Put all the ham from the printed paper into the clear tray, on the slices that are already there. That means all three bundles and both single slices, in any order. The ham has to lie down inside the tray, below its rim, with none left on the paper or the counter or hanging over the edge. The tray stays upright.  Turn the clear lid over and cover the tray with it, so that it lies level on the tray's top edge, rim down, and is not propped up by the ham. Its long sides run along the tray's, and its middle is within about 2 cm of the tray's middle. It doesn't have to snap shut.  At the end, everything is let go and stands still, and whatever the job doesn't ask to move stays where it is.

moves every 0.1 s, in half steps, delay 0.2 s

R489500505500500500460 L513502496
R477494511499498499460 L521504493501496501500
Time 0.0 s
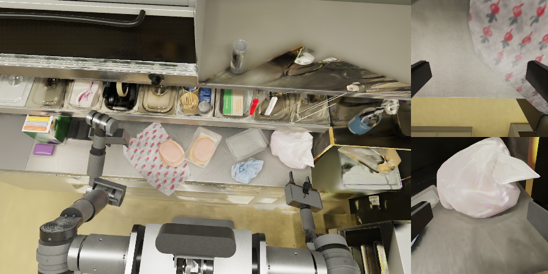C567 R607806330509538592594528480080e599778179 L394803363501600501600499497080e385780305

R447490523494496500460 L553508483504494501500
R423486535494494500475 L577514473504492501500
R403480546496494501490 L598518466504492499500
R394482549493494501500 L608520462506492500500
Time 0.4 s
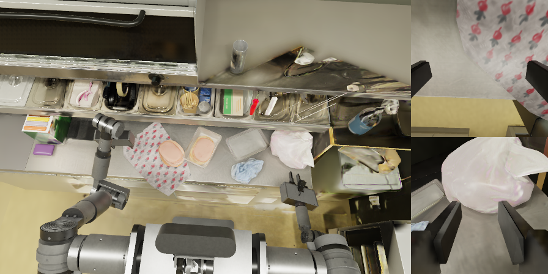C567 R600807333507542590594526480026e592782184 L402804360501600503600499500080e390782303

R389480552486488503500 L612522461506492500500e557522464
R390480553479482504500 L614522460504492499500e549518467
R394476558469474502500e438544669 L610520461504492501500
R397474560460468502500e461540716 L610520461504492501500
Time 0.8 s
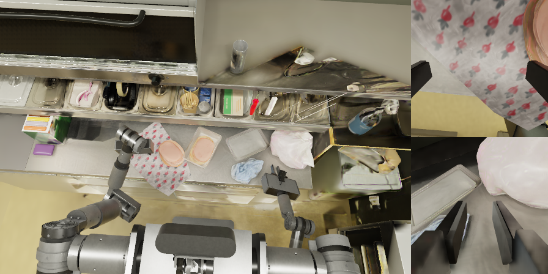C567 R577807341499553585596525485021e574789201 L424808353500600507600499507080e403787296

R416466559466472502500 L602522465506492500500
R434468555473478501500 L590522469504492501500e524506482
R455478537484486501500e519500618 L574528476e504502496
R474480528493490501500e537502576 L557530490504498501500
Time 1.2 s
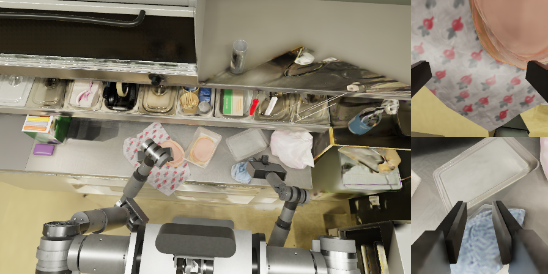C567 R557805350482576563597524498021e566796237 L446812345499599510599499514080e414789289

R500492514497496497500 L540524495
R504494510 L530520493
R504498501e523504506 L513510499e486496514
R506498500e523504506 Le480496519
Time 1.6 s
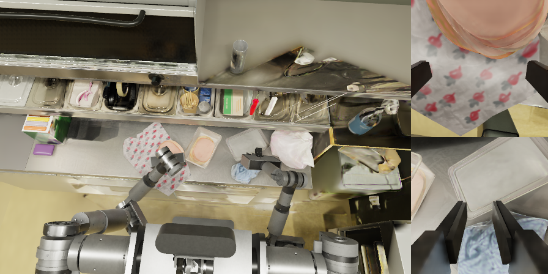C567 R551803354478580556597525503021e568795252 L458818343499599512599499515080e416790288

R510500502 L491498508
R507500502 L496498504
L496500504
L496500504
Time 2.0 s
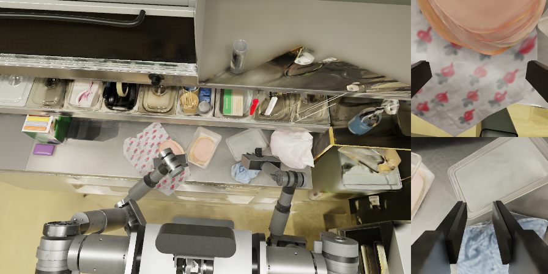C567 R551803354478580556597525503021e570796252 L459819342499599511599500515080e414789289

hold
hold
hold
hold
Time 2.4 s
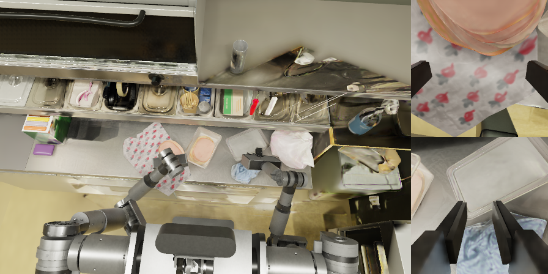C567 R552803354478580557597525503021e570796252 L459819342499599512599500515080e414789289

L504506507
L508514511503502500500
L508524511504504501500
L507532513503504503500e470498515
L503532511e467498518
L493526513503502503500
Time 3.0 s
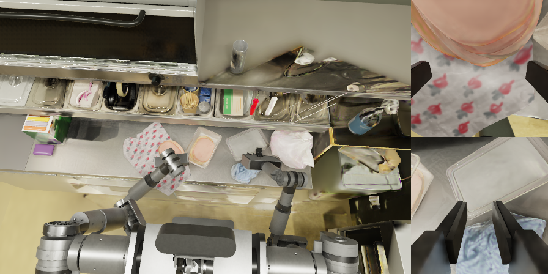C567 R552803354478580557597525502021e571796252 L461822344499599514599499514080e413789289

L493516510
L491510511
L493504510
L491502506
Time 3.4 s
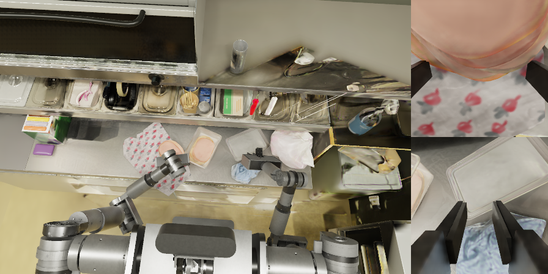C567 R552803354478580557597525502021e571796252 L460827347498599515599500513080e408789291

L494500503500500500481e483496511
L494500503500500500481e481496512
L493500507500500500492
L496500504497500500500
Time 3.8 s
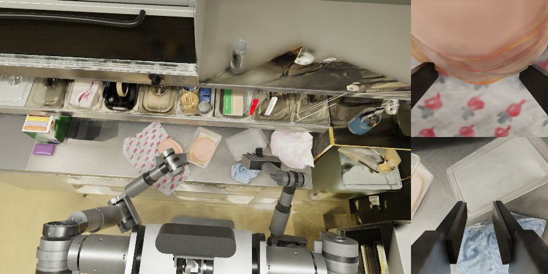C567 R552803354478580557597525502021e571796252 L459827348498599515599500513066e406789292

L491500503494504500500
L487500504493508498500
L484500504494510500500
L482498504496510501500
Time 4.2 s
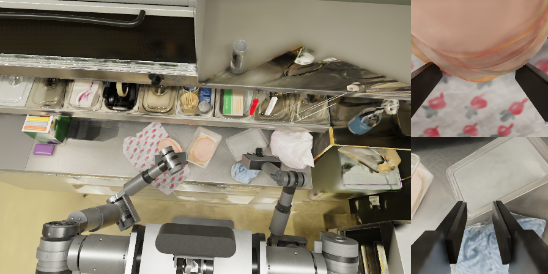C567 R552803354478580557597525502021e571796252 L458827348499599512599500511062e405788294

L484500504497508500500e474492517
L487500504499506499500e476492515
L490500504
hold
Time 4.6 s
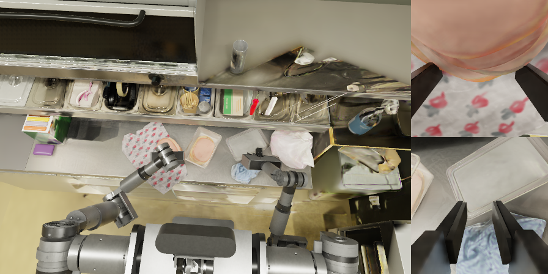C567 R552803354478580557597525502021e571796252 L455828348500600508600500504062e401787297

hold
hold
L500500503499498501518
L500500506499496501518
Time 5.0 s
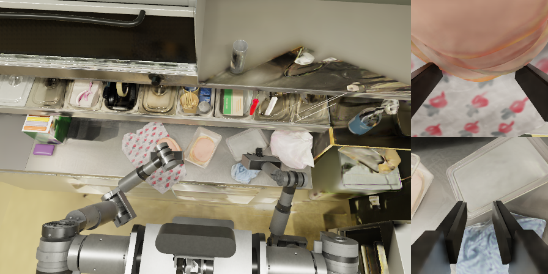C567 R552803354478580557597525502021e571796252 L455828349500600508600500504062e400787297

L503498514500498500505
L504500518
L504500518
L503502517
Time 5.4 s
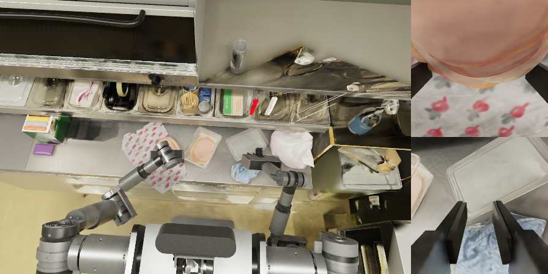C567 R552803354478580557597525502021e571796252 L454828351499600508600501505079e400786298

L501502510
L500504503e489496508
L500504500500500500475e489496508
L496502501500500500475
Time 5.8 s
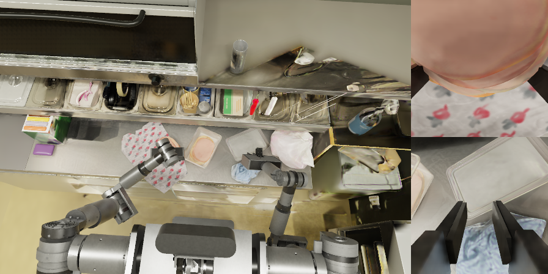C567 R552803354478580557597525502021e571796252 L455828353499600508600500505079e401785300

L497500500500498500482
L499500501500498500482
L500500500499500501482
hold
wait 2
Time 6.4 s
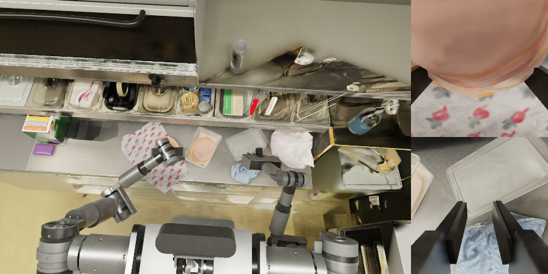C567 R552803354478580557597525502021e571796252 L455828353500600508600500505073e400785301

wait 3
L502500493
L503502486
L503502483
L503500483
L499486490
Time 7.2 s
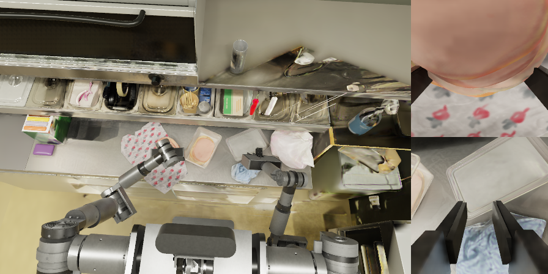C567 R552803354478580557597525502021e571796252 L455828352499600508600501505073e400785301

L496472496
L490444498503498497490
L486422500
L507422504506512497490
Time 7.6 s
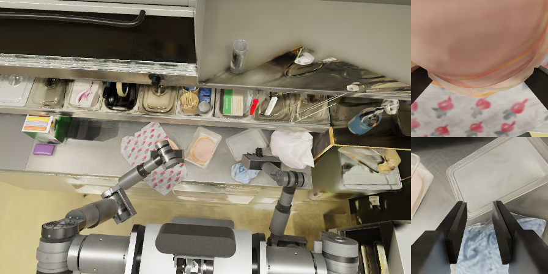C567 R552803354478580557597525502021e571796252 L454824349499600508600501505073e400785301

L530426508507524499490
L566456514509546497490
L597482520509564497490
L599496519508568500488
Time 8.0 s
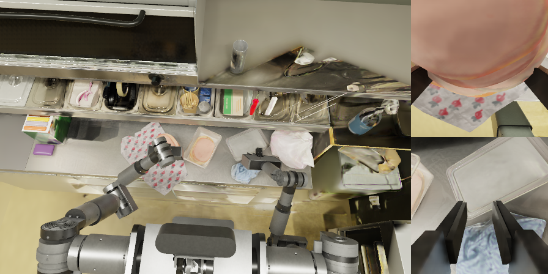C567 R552803354478580557597525502021e571796252 L457810350502599511600499492070e403780306

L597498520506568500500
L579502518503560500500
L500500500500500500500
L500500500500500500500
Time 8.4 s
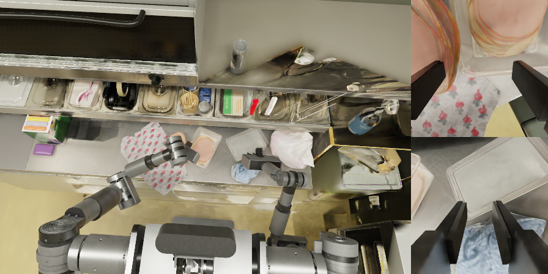C567 R552803354478580557597525502021e571796252 L478809354509599513583499445056e407773314

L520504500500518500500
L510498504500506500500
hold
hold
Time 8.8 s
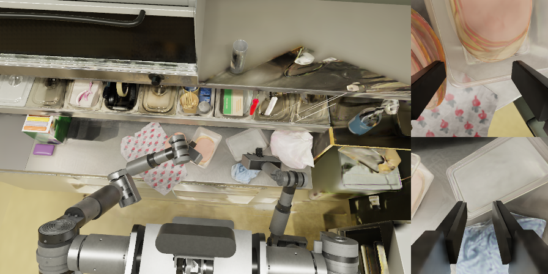C567 R552803354478580557597525502021e571796252 L480809354510599512580499440055e408771316

hold
L494490494499498499500
L489482491497494494500
L469478488489482483500
L451478486481474477500
L434498495476468473525
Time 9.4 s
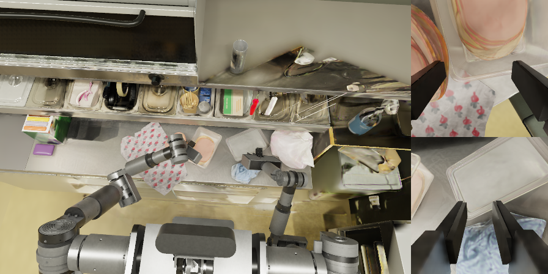C567 R552803354478580557597525502021e571796252 L478806353514598511582495443055e407772315

L425514503475464468525
L425522503476464470508
L431522503476466473500
L449516502485476481500
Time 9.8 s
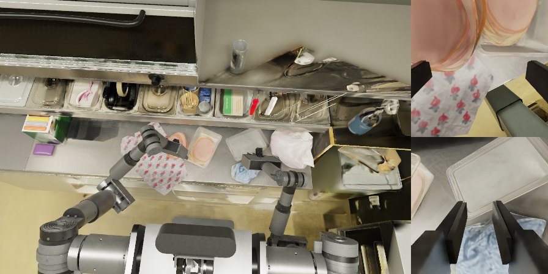C567 R552803354478580557597525502021e571796252 L465806352533594499589469467080e395780307

L466512502490486490500
L486506500494494494500
L496502501e506506492
Le509504494
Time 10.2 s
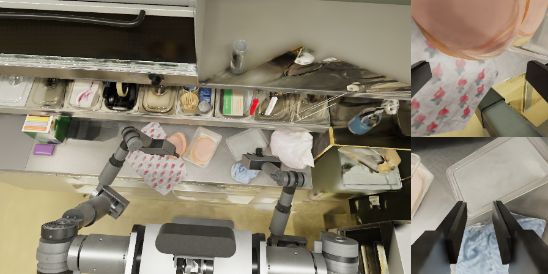C567 R552803354478580557597525502021e571796252 L457808352545589496588455484080e388784300

hold
hold
hold
L503510497
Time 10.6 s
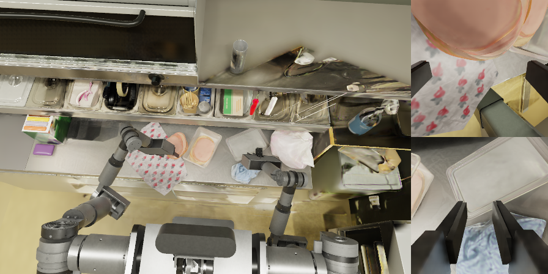C567 R552803354478580557597525502021e571796252 L456808352546589496588454485080e389785299

L507518496496500501500
L513526493493500501500
L517530495492500500500
L517530495492500500500
L514526497493500501500
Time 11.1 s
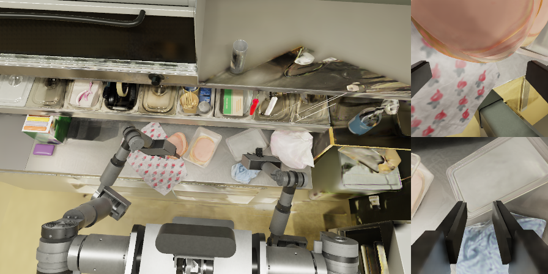C567 R552803354478580557597525502021e571796252 L458812352545589493588454487080e390785299

L511518503
L508510509
L503504506
hold
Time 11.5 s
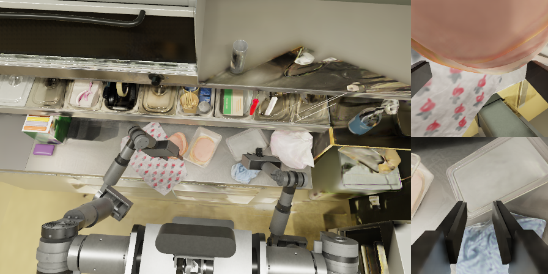C567 R552803354478580557597525502021e571796252 L461817351545589489588454489080e391786298

hold
hold
L503500506
L504500510
L505500514
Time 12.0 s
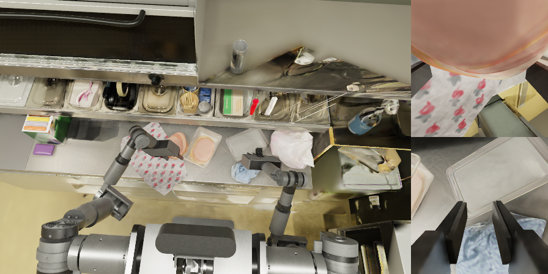C567 R552803354478580557597525502021e571796252 L461818352545589489588454488080e392785299

L504500516
L503502514
L504502513
L504502507
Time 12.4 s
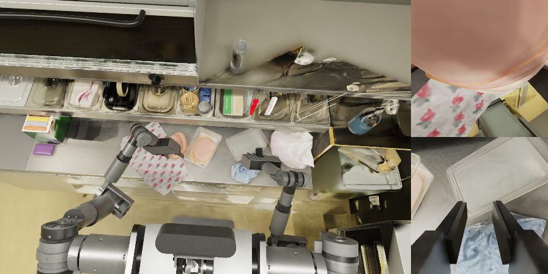C567 R552803354478580557597525502021e571796252 L462818355545589489588454488080e392784301

hold
L500502500501500499475
L500502500501500499475
L499502499500500500480
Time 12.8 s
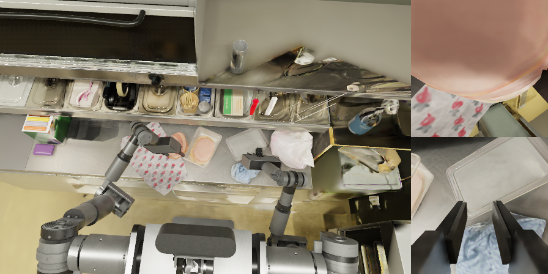C567 R552803354478580557597525502021e571796252 L462818356545589489588454488078e393784302

L500500500500500500481
L500500500500498500481
hold
hold
hold
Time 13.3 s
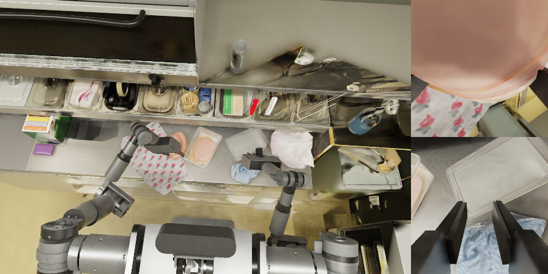C567 R552803354478580557597525502021e571796252 L463818356545589490588454488074e393784301

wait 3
L500492500504500507490
L500486500508500514490
L504476499512500521490
L504470499517500526490
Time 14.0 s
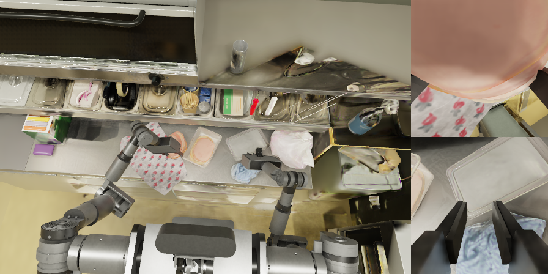C567 R552803354478580557597525502021e571796252 L462818356541591492590458489074e394783302

L507468499517502526490
L506468497515502527490
L516468499518508527490
L524472499518514524490
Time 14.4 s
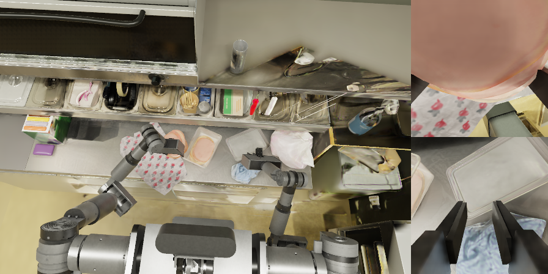C567 R552803354478580557597525502021e571796252 L462813355523597501596477485074e398781306

L544482499515530516490e523468536
L559492501514544512490e522468534
L562498504511548509490
L568502504506548506490
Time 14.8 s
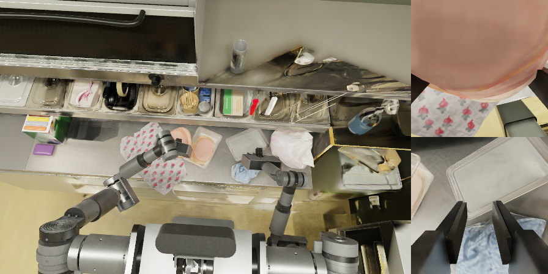C567 R552803354478580557597525502021e571796252 L468809355510599511595494468074e404776312

L568504504503546503490
L566504503503546500490
L548504504503532500490e531488503
L530502505501520501490e530496496
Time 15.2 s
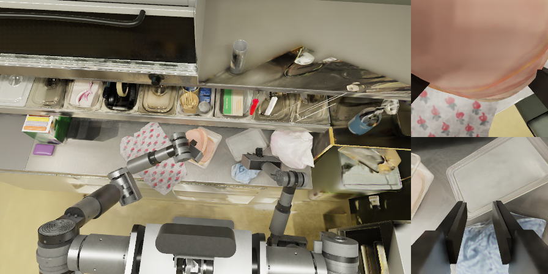C567 R552803354478580557597525502021e571796252 L482810356511599511577499436074e409770317

L517500497499510499490
L506498497
hold
hold
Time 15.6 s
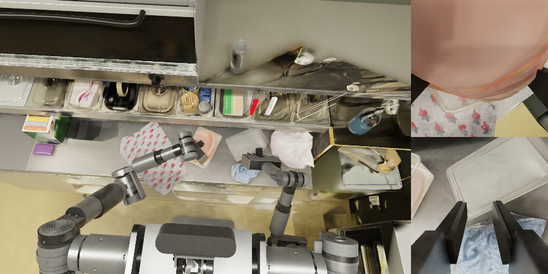C567 R552803354478580557597525502021e571796252 L488810356512599510567500426074e414768318

hold
L500514500500500503490
L499530501
L497546500496500504490
L496556499494498506490
L496548499e510520479
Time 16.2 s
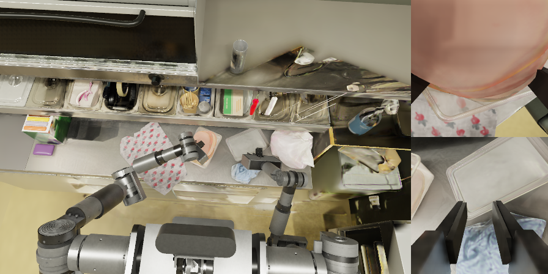C567 R552803354478580557597525502021e571796252 L488814356511599510568500427074e414769317

L497538497497500503490e510520476
L501530496
L501522499
L499510499500500500514
